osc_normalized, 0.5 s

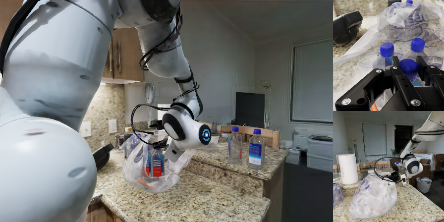R 561 247 206, 34 88 -33, 93 -36 0, 31. Camera -67 -265 435, 81 59 -7, 59 -81 -1

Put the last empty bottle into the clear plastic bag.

[0.002, 0.030, -0.081, -0.003, 0.008, -0.052, 1.00]
